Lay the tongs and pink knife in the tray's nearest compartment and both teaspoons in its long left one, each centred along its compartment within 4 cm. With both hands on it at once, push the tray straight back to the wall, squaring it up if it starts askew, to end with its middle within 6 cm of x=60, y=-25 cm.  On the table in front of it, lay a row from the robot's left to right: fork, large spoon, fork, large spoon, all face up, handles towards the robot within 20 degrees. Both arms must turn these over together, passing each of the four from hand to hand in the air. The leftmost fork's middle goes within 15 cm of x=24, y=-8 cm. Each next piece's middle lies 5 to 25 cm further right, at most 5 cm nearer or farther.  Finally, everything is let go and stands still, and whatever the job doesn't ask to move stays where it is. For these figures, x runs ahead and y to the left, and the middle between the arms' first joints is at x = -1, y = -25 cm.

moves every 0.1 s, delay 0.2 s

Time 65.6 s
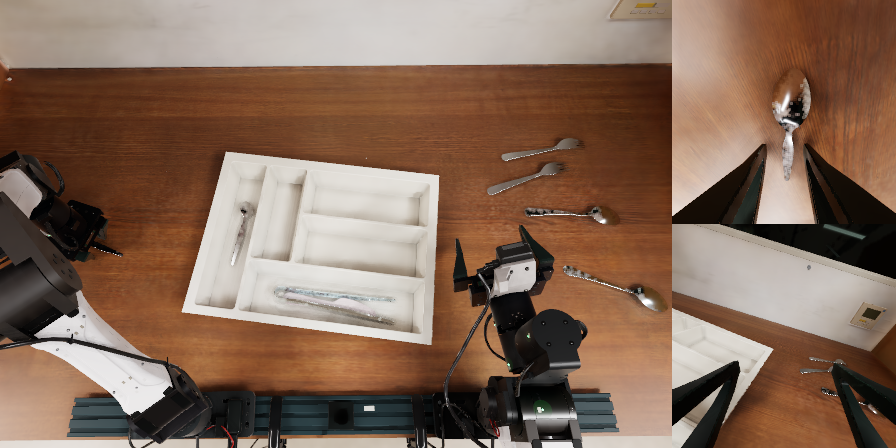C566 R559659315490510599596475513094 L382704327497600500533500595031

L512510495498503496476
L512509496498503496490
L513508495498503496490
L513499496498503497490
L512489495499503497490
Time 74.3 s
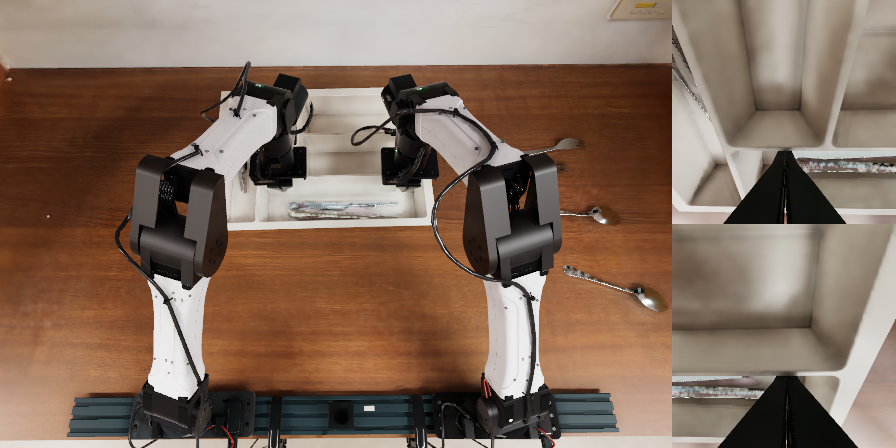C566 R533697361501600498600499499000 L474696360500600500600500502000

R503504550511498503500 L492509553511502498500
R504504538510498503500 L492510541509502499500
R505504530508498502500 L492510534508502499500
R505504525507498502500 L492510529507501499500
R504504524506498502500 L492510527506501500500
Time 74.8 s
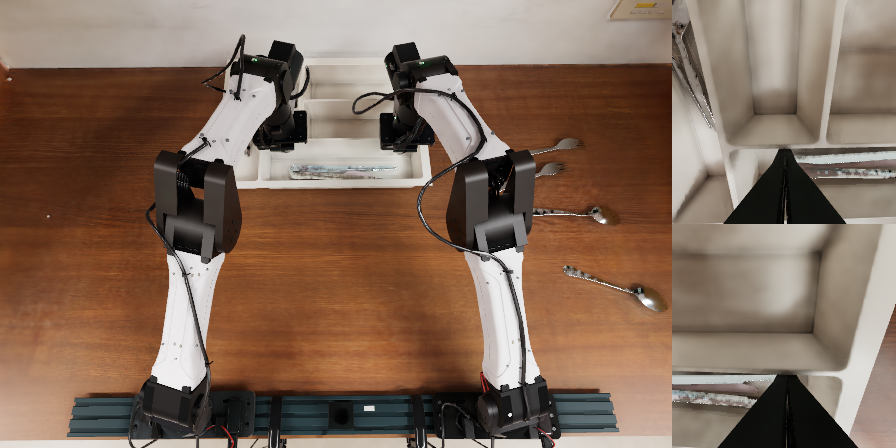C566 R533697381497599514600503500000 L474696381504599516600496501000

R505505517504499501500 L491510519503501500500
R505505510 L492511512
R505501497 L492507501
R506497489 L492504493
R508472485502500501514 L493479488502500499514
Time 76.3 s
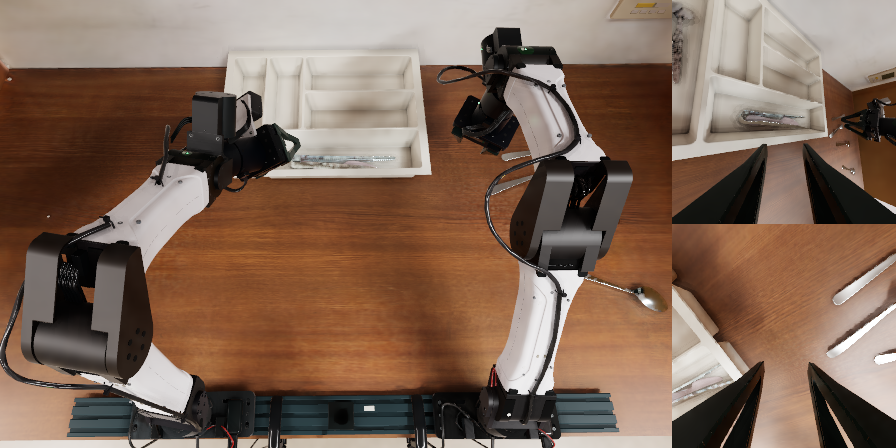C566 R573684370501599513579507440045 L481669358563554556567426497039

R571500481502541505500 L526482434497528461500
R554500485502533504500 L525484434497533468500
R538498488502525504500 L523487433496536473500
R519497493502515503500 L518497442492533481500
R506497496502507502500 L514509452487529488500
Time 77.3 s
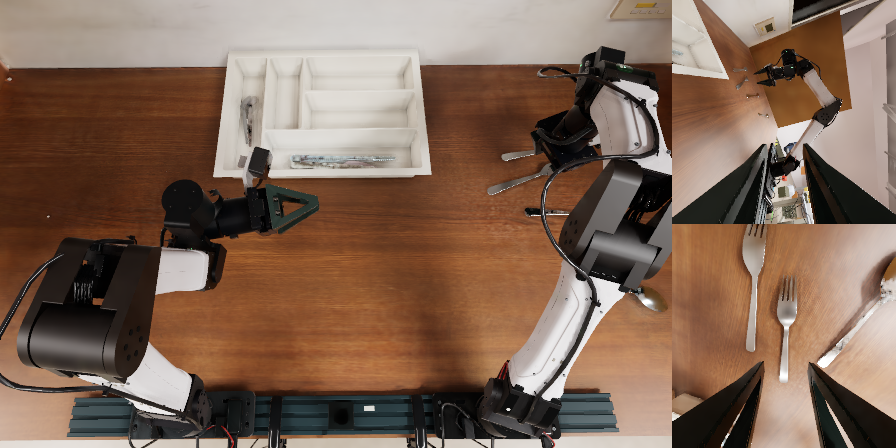C566 R602686363504599511536509407045 L493655326599497514502404472039

R500495498 L502509496496504501500
R501494499 L501507497498503501500
R502495500 L501503499
R501498500
hold
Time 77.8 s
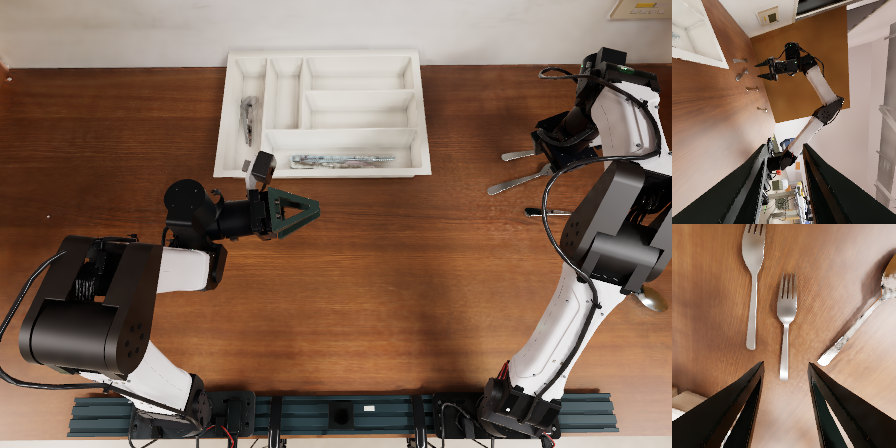C566 R601685362503599513535511407045 L493658324599499511501403477039

hold
hold
hold
L500499502
L500499501
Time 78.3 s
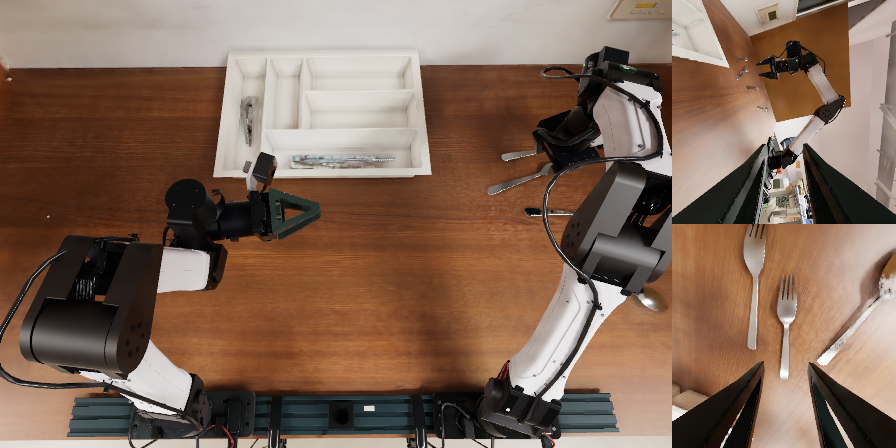C566 R601685362503599513535511407045 L493658324599499511502403476039

L500499501
L500498501
L500498501
R500513501497501500500 L500498501
R500525501495503501500 L500498501
R499541501492503502495
R498556501488503504495
R498556500488501504500
R499545502491501503500
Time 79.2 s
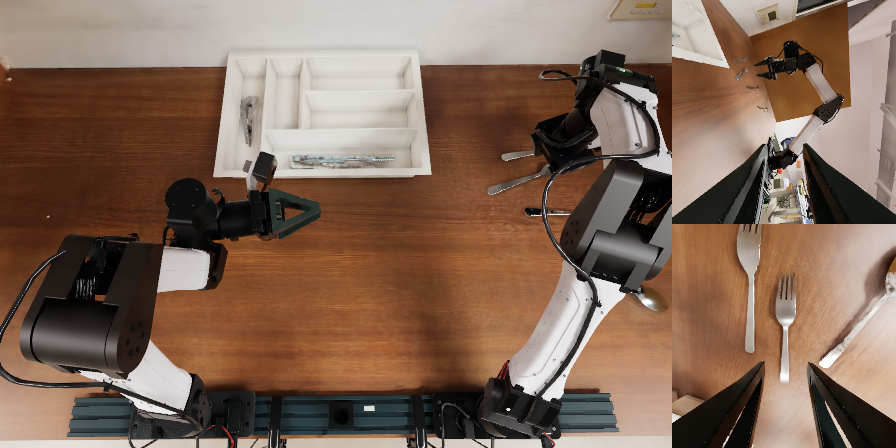C566 R601692362501600508532507406041 L493658324599499511502403476039

R499530503494500501500
R500524505496500501500
R500519504497500501500
R499516503
R499514502498500500485
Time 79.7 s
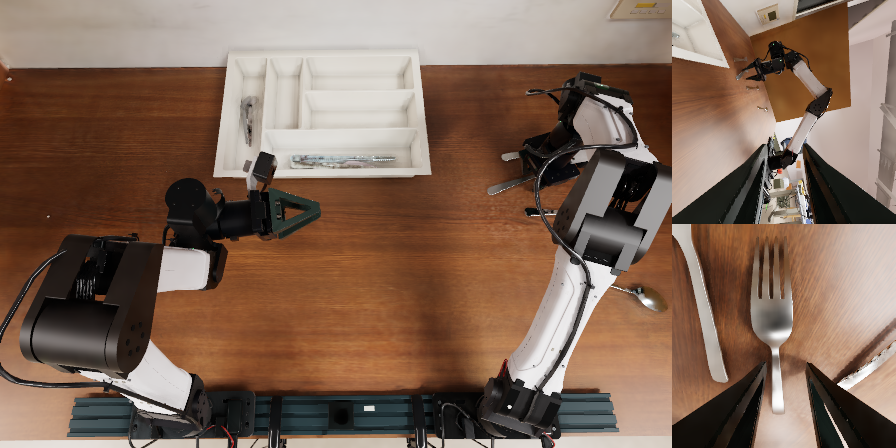C566 R601703362499600500532500405041 L493658325599499511502403476039

R499514502498500500485
R499514502498500500483
R499513501497500501489
R499513501497500501479
R499512499497500501483
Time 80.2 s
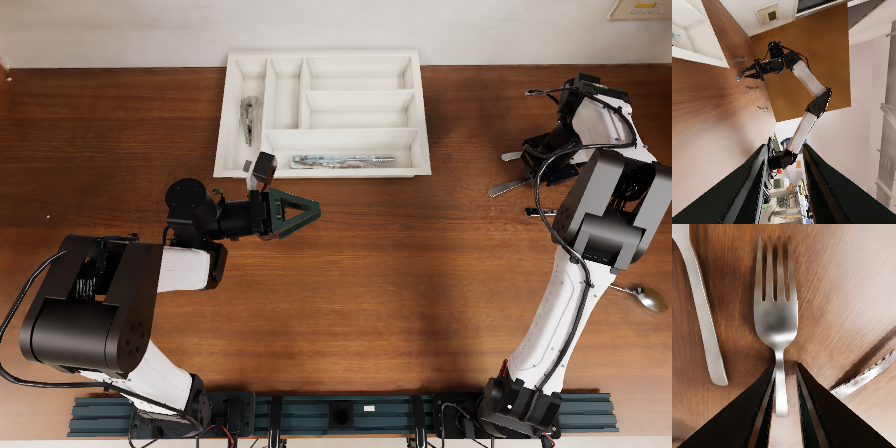C566 R601703363499600501531501405013 L493658325599499511502403476039

R499511496496500500491
R499509495496500500492
R499498496498500500492
R500488496501500499492
R492464494510499501492
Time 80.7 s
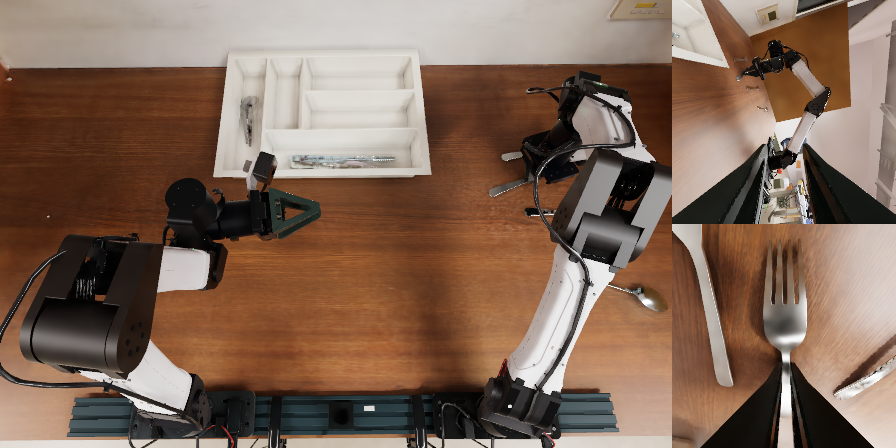C566 R602703363498600501531502405009 L493658325599499511502403476039

R483440491518497503492
R461427487528494510492
R443422488537490517492
R426434479537485525492
R414448474535479529492
R409456471532474532492
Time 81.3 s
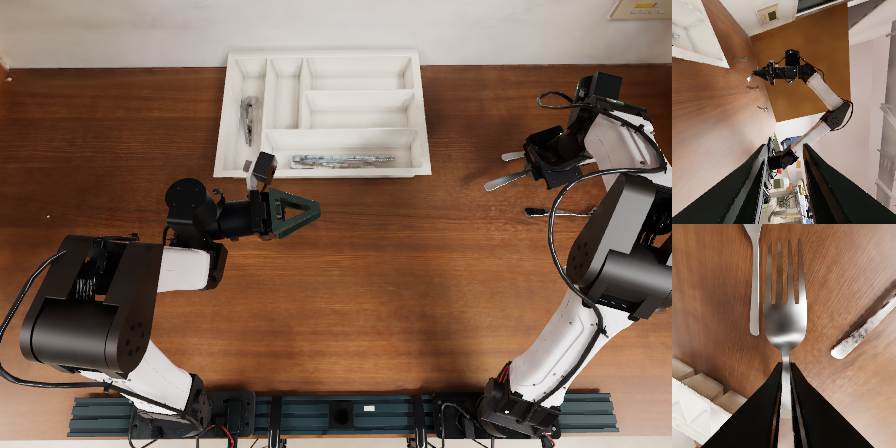C566 R589684359489593536533538414009 L493658325599499511502403476039

R407457469532470533492
R406455468532466533492
R405455464531462532492
R405457461529459531492
R407459457527456530492
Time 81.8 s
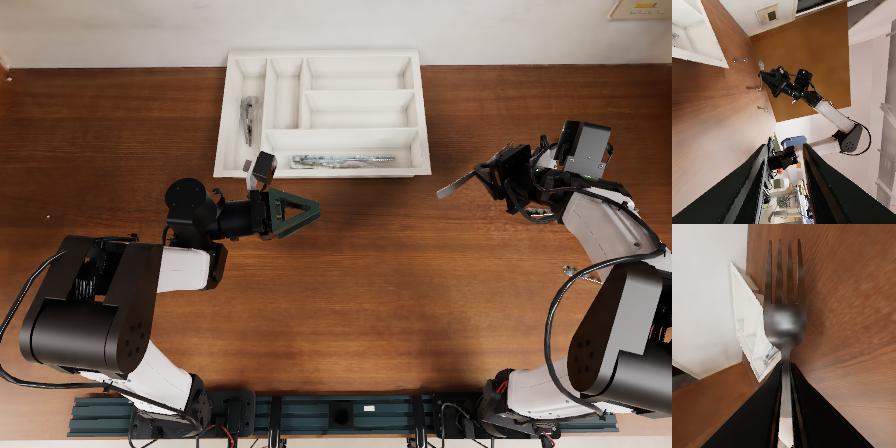C566 R557672352445557561535582455009 L493658324599499511502403476039

R409463452523453528492
R412468449521451525492
R416480448516450520492
R421489448512451516492
R440492459506464511492
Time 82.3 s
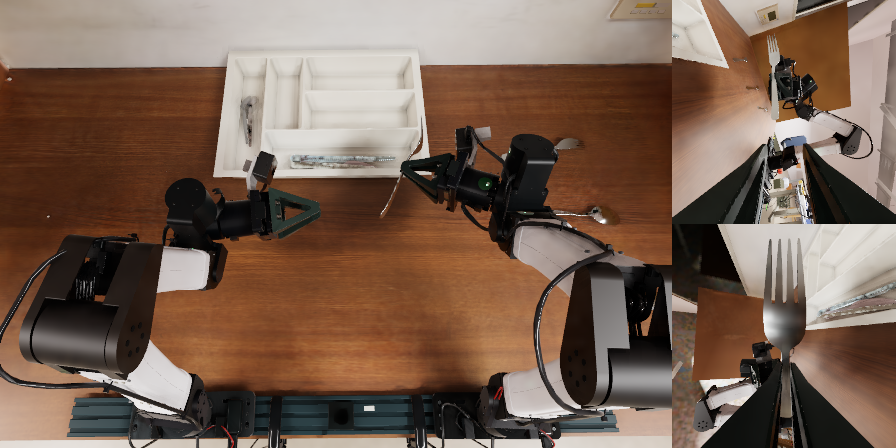C566 R516658341404509525514597519009 L493658324599499511502403476039

R457492472500476506492
R479490487499488502492
R490489494501494501492
R496490497502497501492
R497490498503497501492
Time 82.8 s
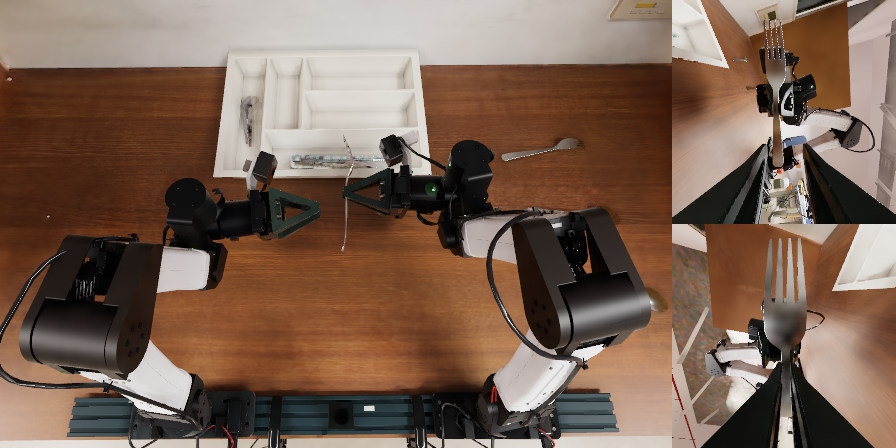C566 R502659334400502501502598521009 L493658324599499511502403476039

R497490498503497501492
R497490498504497501492
R498492498503498501492
R499494498
R499495498
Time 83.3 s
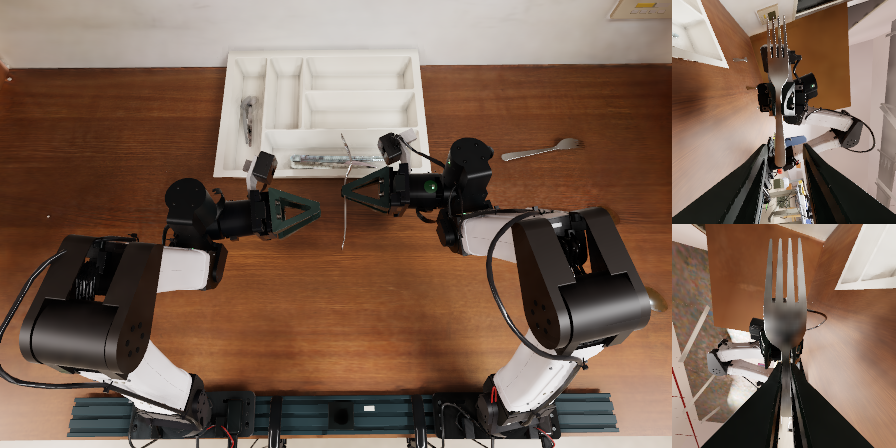C566 R502658333400501499501598522009 L493658324599499511502403476039

R500495499
R500495500
R500495500
R500496500
R500496500
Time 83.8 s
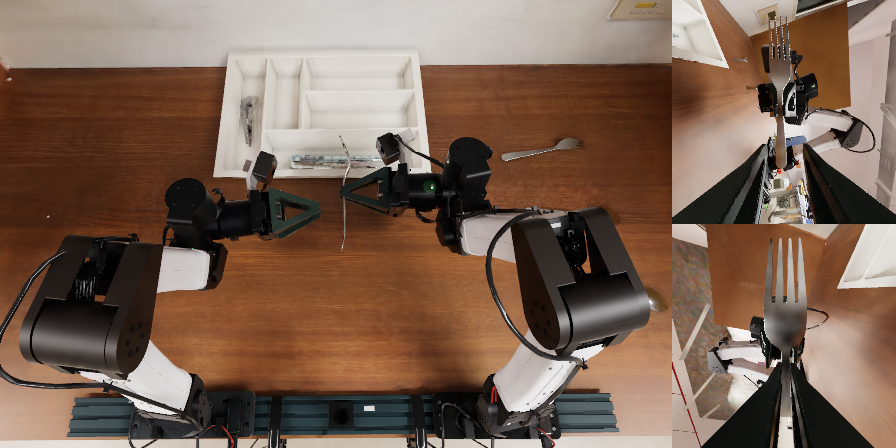C566 R502657333400501498501597523009 L493658324599499511502403476039

R500497500
hold
hold
hold
hold
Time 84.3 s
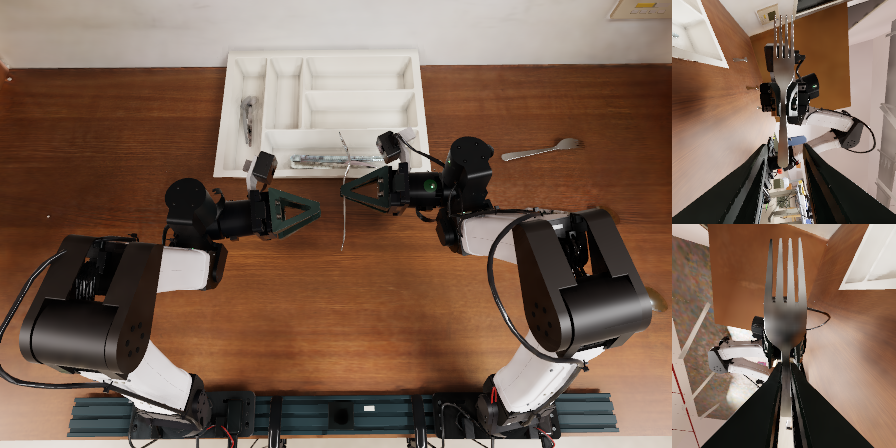C566 R502656333400501498501597524009 L494658324599499510501403476039

L507501500
L514501500
L524501500
L530502503
L526502505500497500495
L519504508500496500495
L509506509499495500487
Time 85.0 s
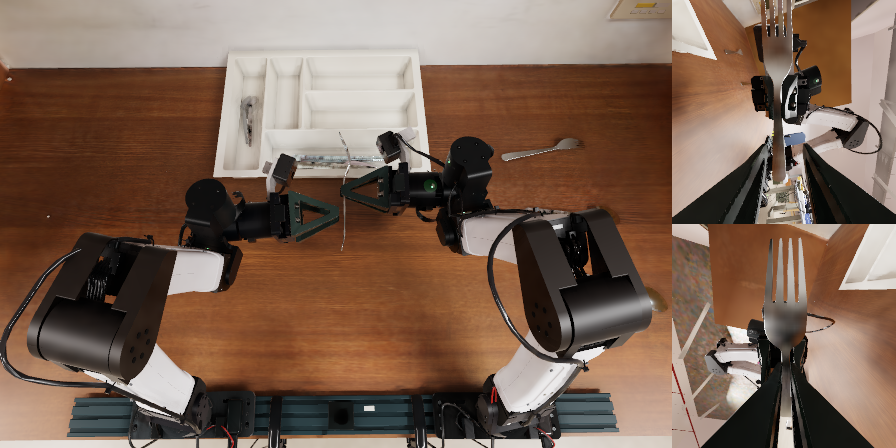C566 R502656333400501498501597524009 L503656322600498506500403475037

L504507508499496500489
R500503500 L502507506499497501494
R500504500 L501506505
R500504500 L501506504
R500504500 L500505503
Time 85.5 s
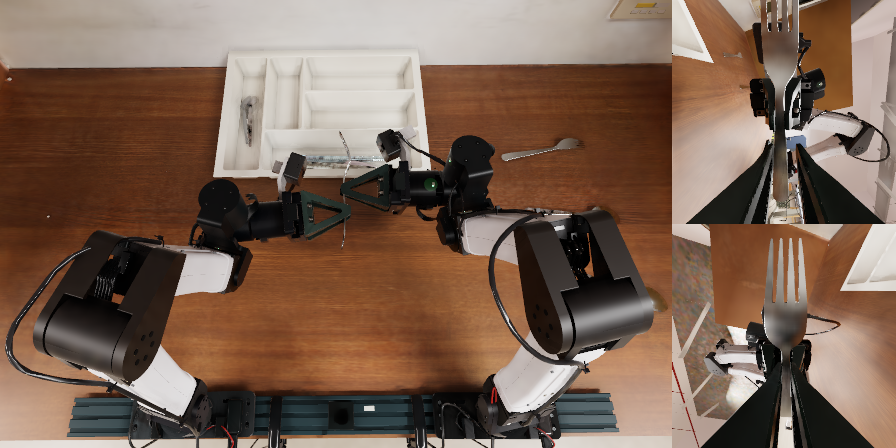C566 R502655333400501498500597524009 L506657323600499509501403476024

R500504500 L500505503500499500475
R501504500 L500505502500500500475
R500505500 L500502501500500500487
R500505499 L500502500500500500487
R500505499 L500502500500500500487
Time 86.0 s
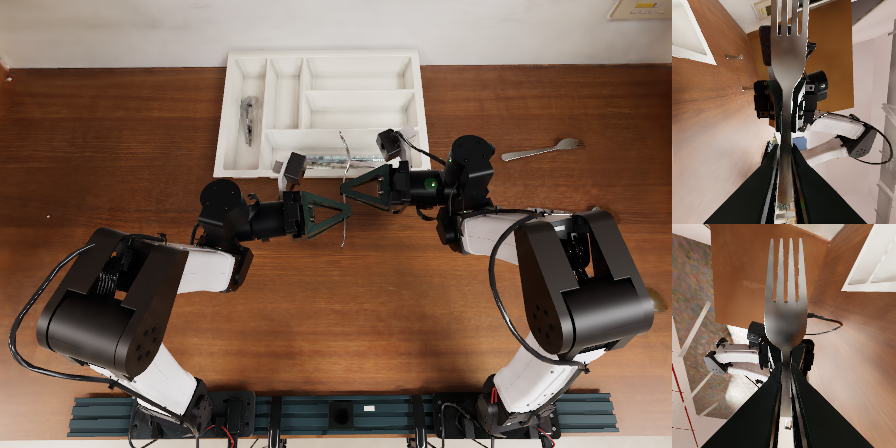C566 R502655333400501498500597525009 L506658324599499511501403475013

R501505500498500500524 L500502500
R502504499498500500524
R512504500497501499517 L495501500
R522504500497501499500 L491499499
R546504503491514496508 L481505494497494505490
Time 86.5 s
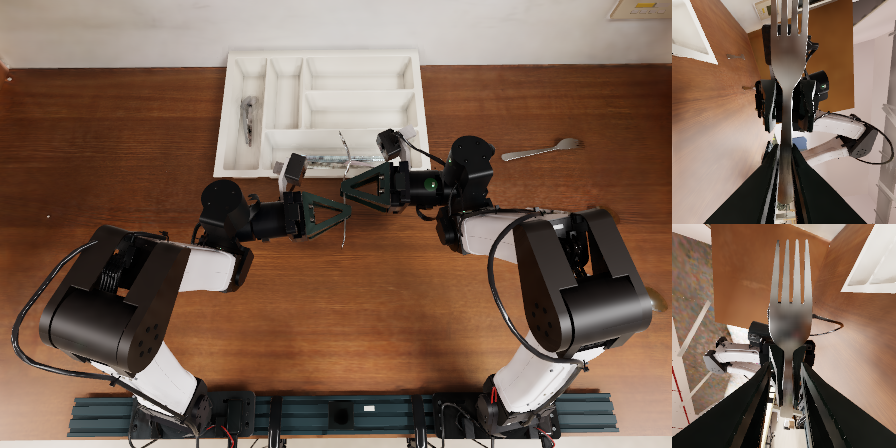C566 R502656333400501498500597524032 L506658324599499511501403476013

R566501506487527494508 L471511490493487509490
R578497508488536491509 L463512483496481515490
R580497513489541487506 L462510483500478520490
R582504515487542483500 L461514484503478526490
R584508517487541480500 L460517488504480531490
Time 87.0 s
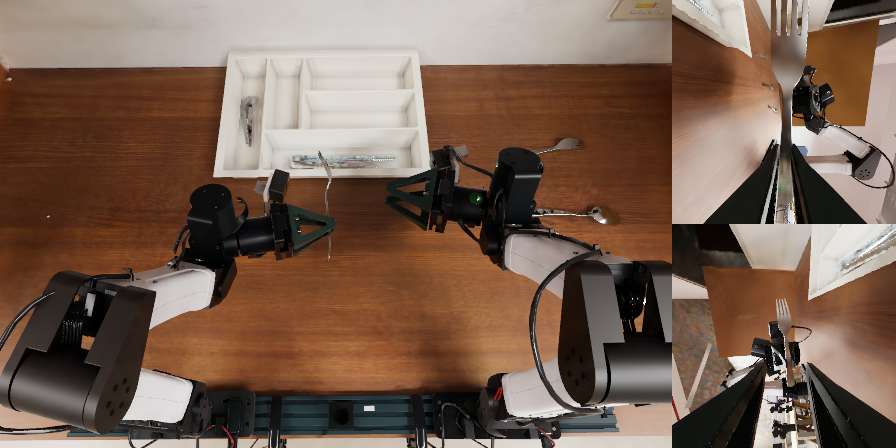C566 R530661334408517535512598484044 L495666318594523526524403500013

R586510519486539478500 L460521490504484536490
R588507522485538475500 L460521494505488539490
R589505523484535473500 L461514500507493540490
R591507521481534472500 L462513500505497541490
R593513519477532473500 L464515497503502542490
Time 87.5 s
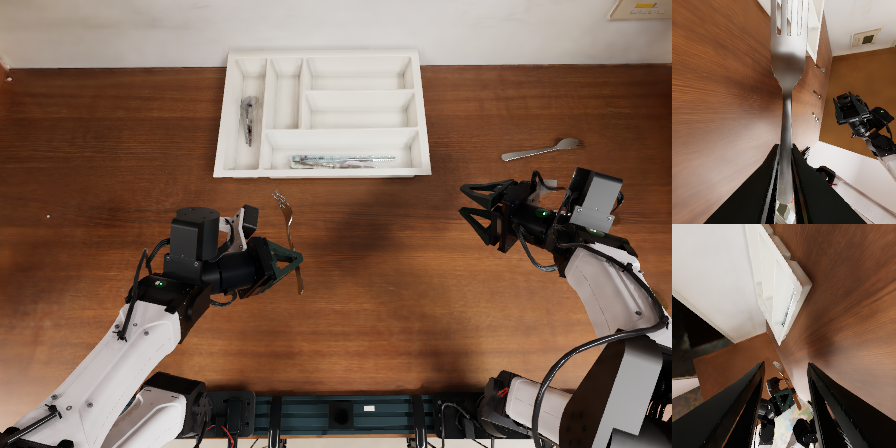C566 R559668335438551560515582445044 L481677310570563534561423515013

R595521515473531474500 L464516496501505542490
R595524512470529475500 L464518496499507541490
R595523510469528475500 L464520494496509541490
R594523509468526476500 L466518495496509538490
R593523507468525477500 L469515496497509534490
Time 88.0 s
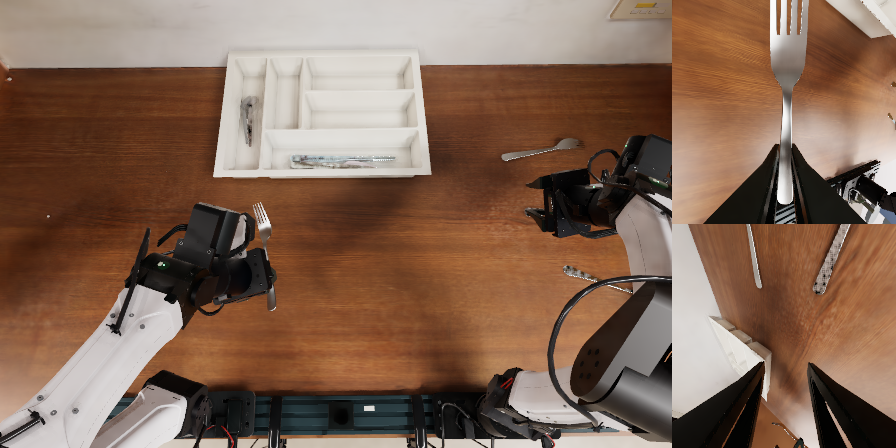C566 R595678340481589541509543410044 L468686303526594521595471510013

R577517504475521480500 L475509499499507526490
R562510502482517483500 L480505500499505519490
R539501499490512488500 L487500502501502511490
R526496500496508492500 L492498503502500506490
R516495498498506496500 L496497502502500503490
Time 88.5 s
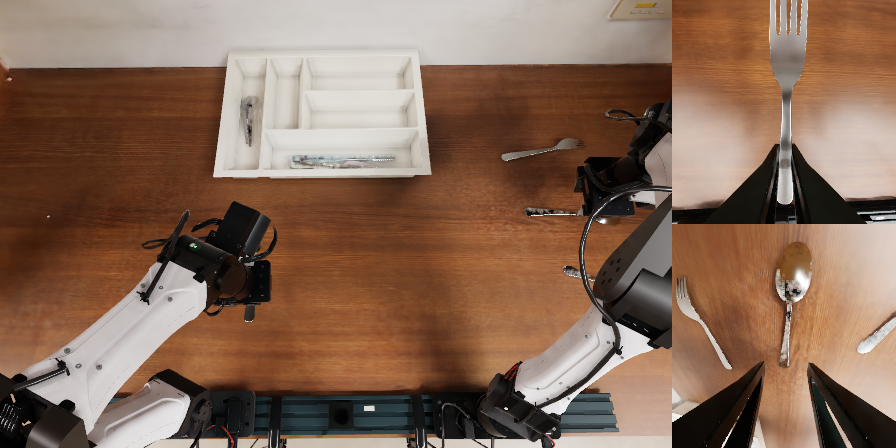C566 R616686341502599514497514401044 L461691302501599517600499501013

R513495499500505497500 L497497501
R511496499500504498500 L498497501
R510496499500504498500 L499497500
R508496500500503499500 L499497500
R505498500 L499498500
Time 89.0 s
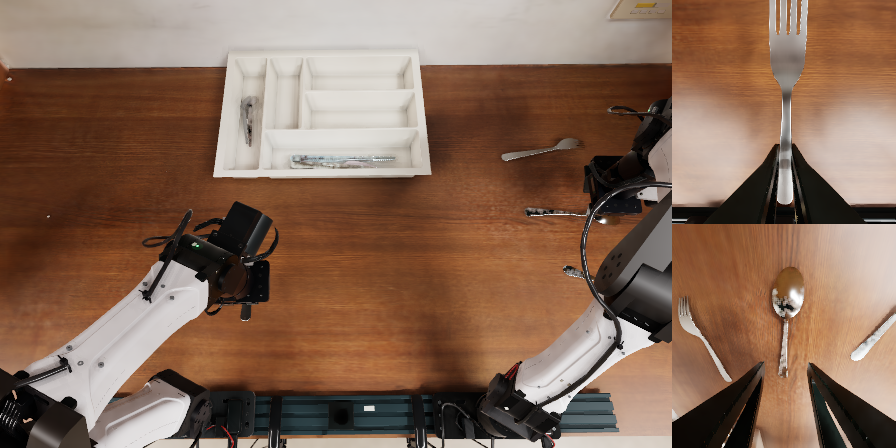C566 R619685341506599512494513401044 L460691302499598517600501501013

R502500500 L500498501
L500498501
L500498501
hold
hold
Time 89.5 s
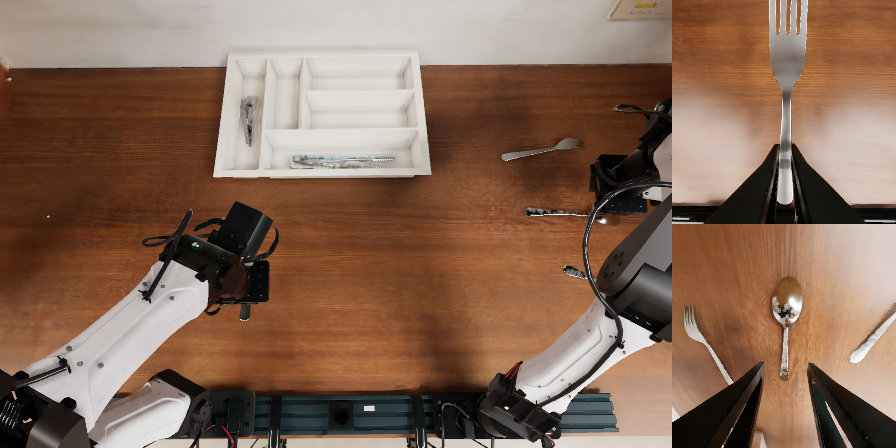C566 R620685341506599512493512401044 L460690303499598518600501501013

hold
hold
R499510501498500501500 L499512498
R498520501496501502500 L499524497
R496537501493502504500 L497535493
R494548501491502505500 L494543485494499502490
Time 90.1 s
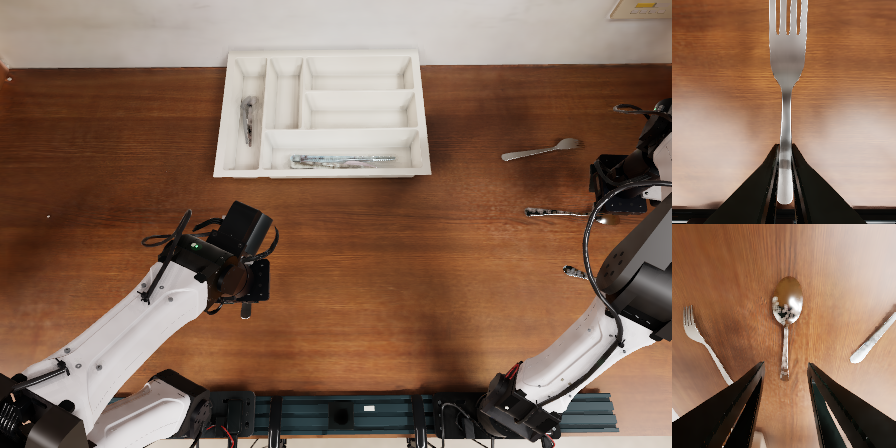C566 R620687341505599510492510401044 L461691305501597523600499501013

R495543503493502504500 L494540485493500503490
R498532504496501503500 L494535486494500503490
R499519506498500501500 L495525488495500502490
R499514507 L494519488495500502490
R498512505500499500493 L495514489496500502527
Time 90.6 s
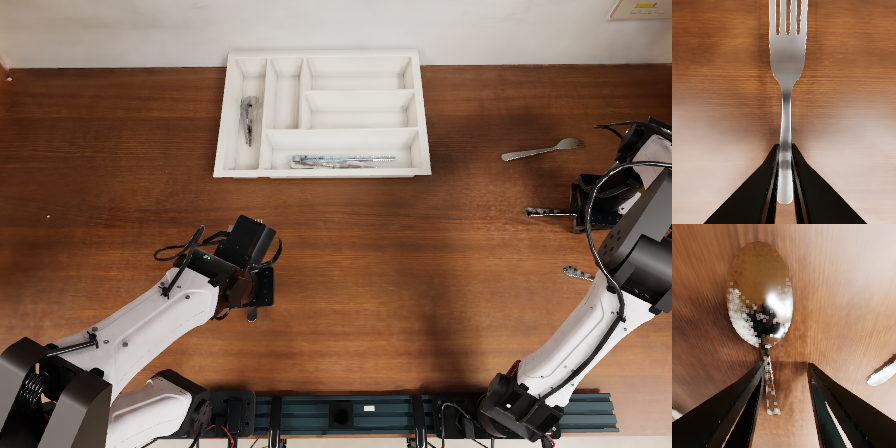C566 R619703340498600499489499401044 L461702304501598522600499501013

R496512502499499501493 L495512489496500502527
R495513500498499501479 L495510488495499502519
R495513498498499501482 L495508488495499502500
R494513497497499501471 L496502491496500502500
R494512495497499501479 L497497493497500501500
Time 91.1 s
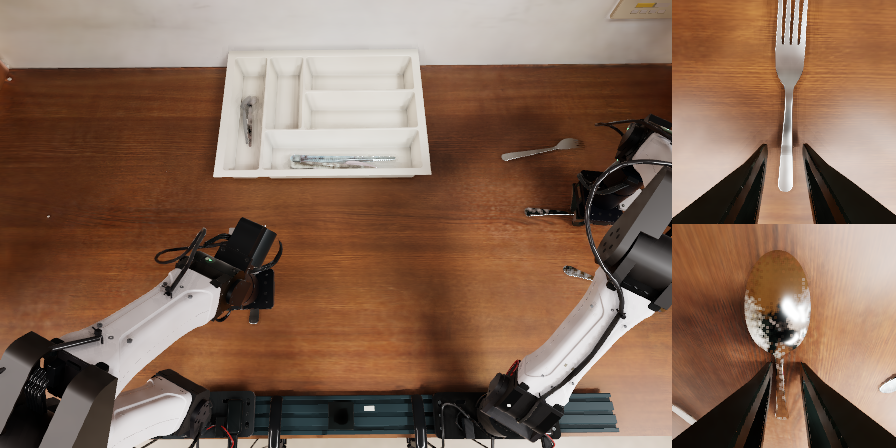C566 R620703342499600501489501401021 L461702303500598521600500501039

R494511495497499501493 L500483499499499499500
R494509495497499501493 L503469505501499497500
R494499495498499500493 L512458515507495486500
R494489495500499499493 L518456518510492476500
R485465495509497499493 L522462516510489468500
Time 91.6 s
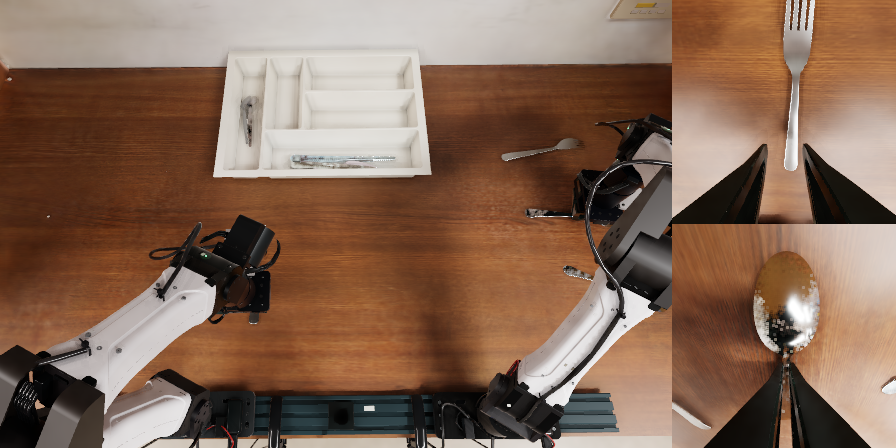C566 R620703342499600502489501401008 L460693303503598521600496503039

R477441495517495498493 L526468514509490463500
R456430499529490503493 L529472513508492459500
R439427506539485507493 L530476507506494458500
R420440501540478514493 L531480502504498457500
R411452497539473519493 L533479502503501456500
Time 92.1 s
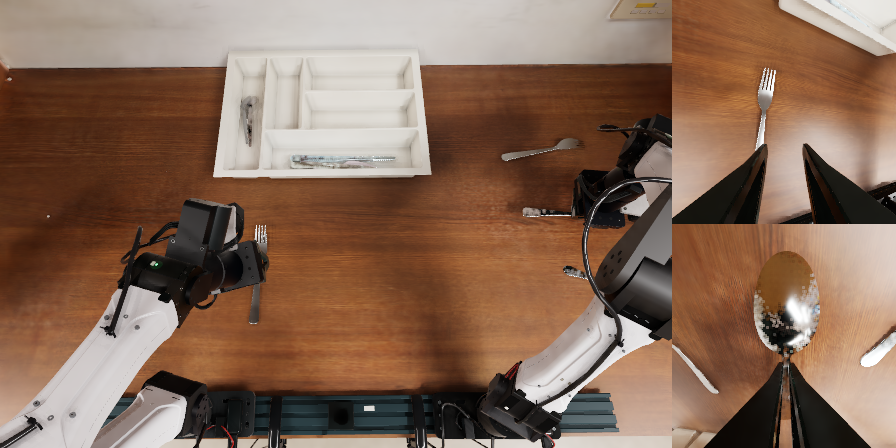C566 R608687339499596527496527404008 L468679313540581542586451511039

R407457496538469521493 L534478502503506455500
R405455495538466522493 L535477500503510455500
R402454494538463522493 L535478499502515457500
R402454491538461523493 L535481496499520459500
R401457486536458523493 L534484495497525463500
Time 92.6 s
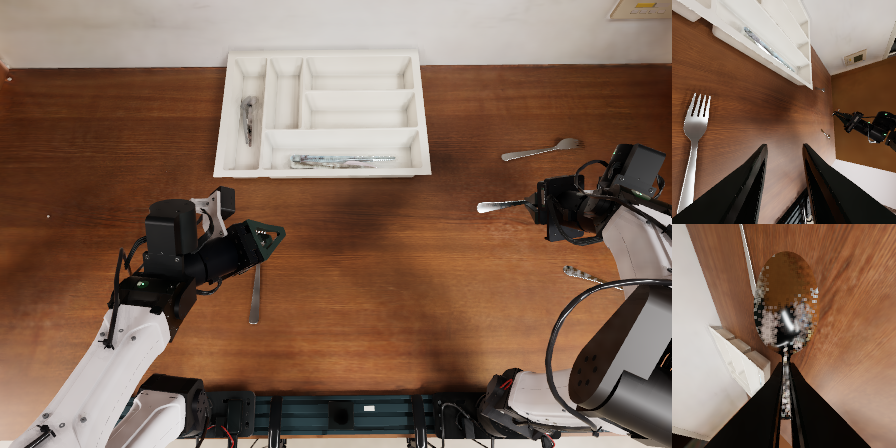C566 R576676340465570562515569430008 L479667322577539551550414492039

R401458482535456523493 L532487494496529468500
R401460478533453522493 L529491493495531475500
R403462473531452522493 L528493492494532481500
R406469469527450521493 L522493493494526487500
R409478465521450519493 L517495492493521491500
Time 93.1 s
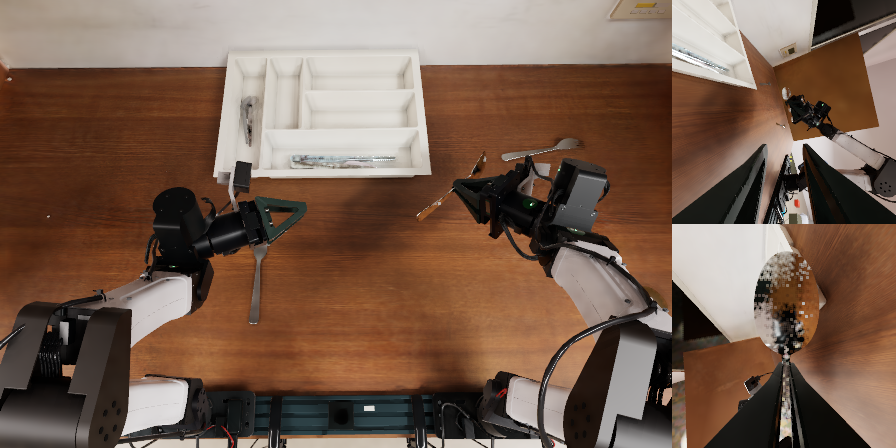C566 R539663342421527555523596486008 L490658327596503526511405470039

R414482464518450516493 L510500490492515496500
R419483465517451513493 L506504492491510498500
R439482474512464509493 L503503492494507499500
R457482480507476506493 L503503494496505500500
R479484486504487503493 L503504495497505500500
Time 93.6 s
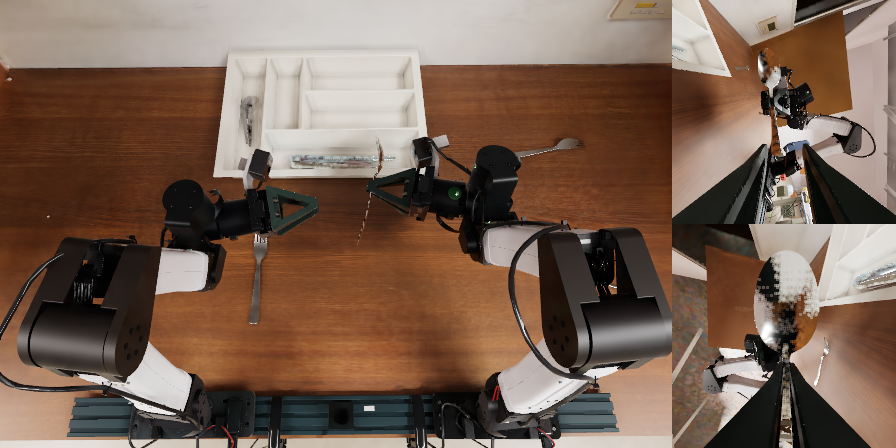C566 R507660336401504509505598520008 L493657326599498515502404473039

R490485492503492502494 L503503496499504500500
R497486494504495502493 L502502496500503500500
R498487494505495501493 L501502497
R498488494505495501493
R498486494506496502494
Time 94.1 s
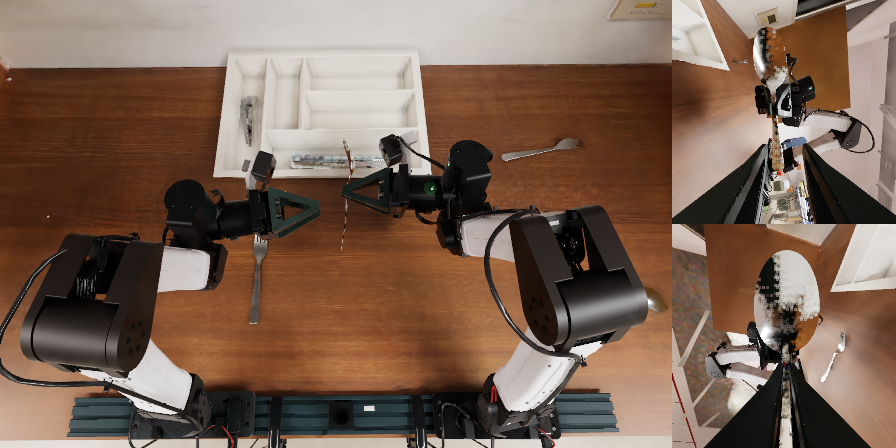C566 R502660334400502502502598519008 L493657325599498511501403475039

R498486495507496502494
R499489496504497501493
R500492497
R500493498
R500494499
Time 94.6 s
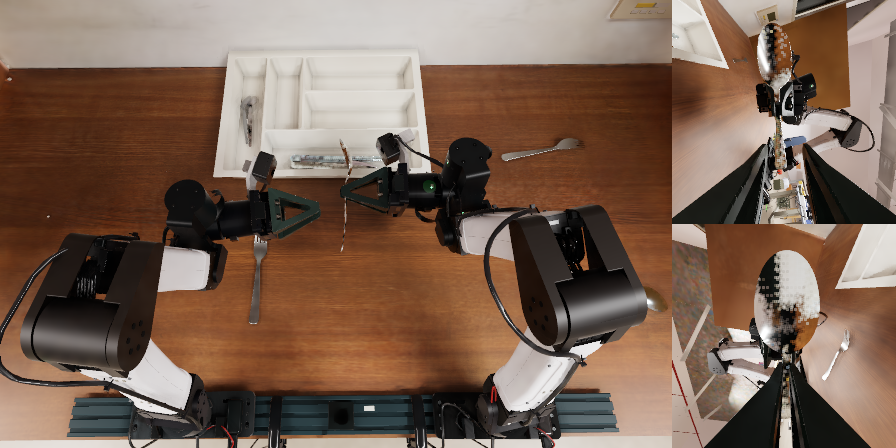C566 R502658333400501498501598521008 L493658325599498511501403475039

R500497500
hold
hold
hold
L508500500
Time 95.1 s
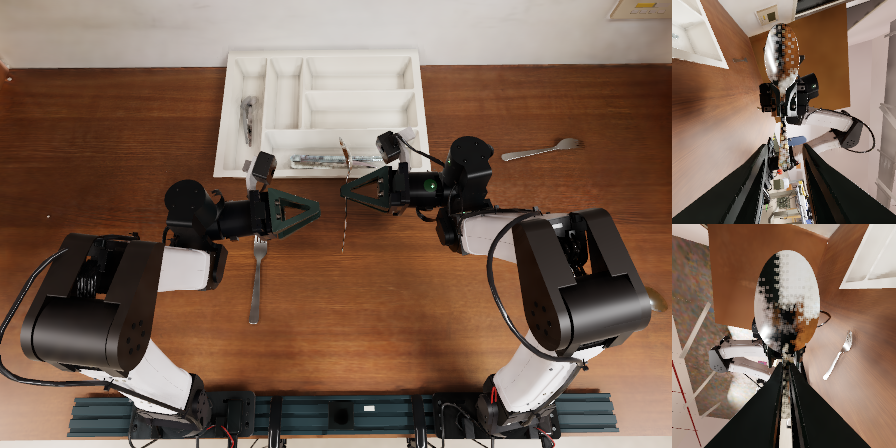C566 R502656333400501498500597524008 L493658325599498511501403475039

L515501500
L526501501
L531502504
L527500507501497500495
L520499510501495500495
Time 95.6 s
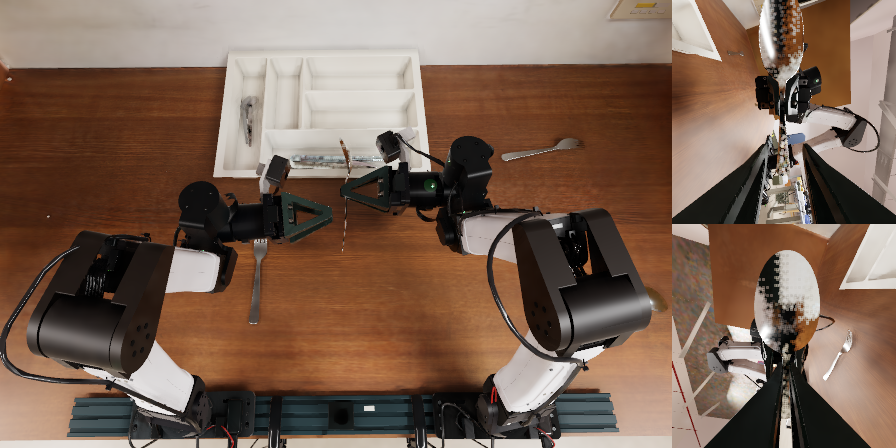C566 R502656333400501498500597524008 L503658321600499506500403477038

L509498511501495500487
L503498510501496500489
L500498509501496500495
L500499507501497500500
L500499506
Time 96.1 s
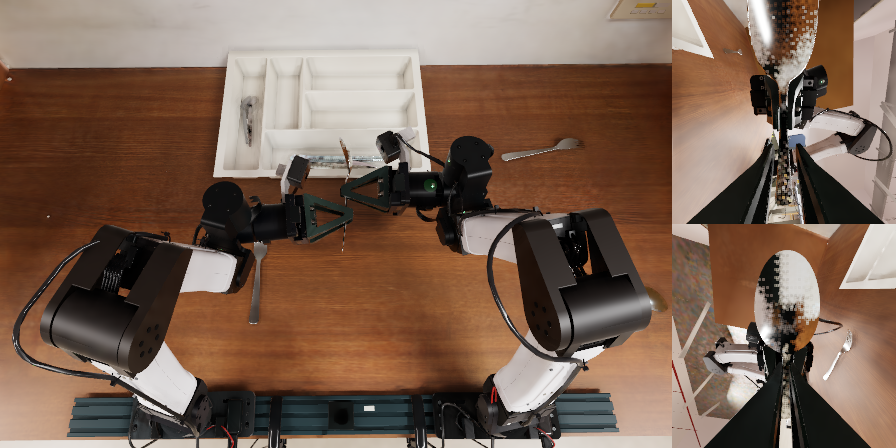C566 R502656333400501498500597524008 L506658323600499508501403477024

L500499505
L500499504501499500475
L500499502501499500475
L500499501501499500489
L500499501501499500489
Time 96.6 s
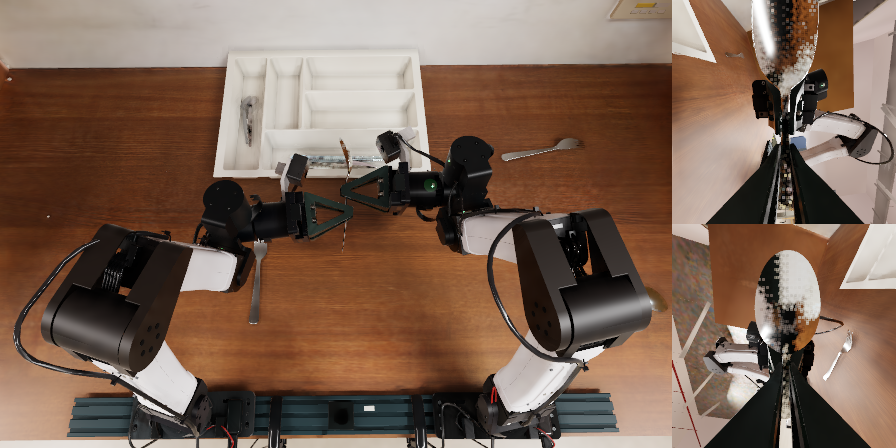C566 R502656333400501498500597524008 L506658324599499510501403476011

L500499501501499500489
R501500500500501500526
R502501500500501500526
R512501501499501500518 L495500500
R522502503498502499500 L491500498
R544505514492514496509 L484506493494496505490
R562507524489525494508 L479512488489490510490
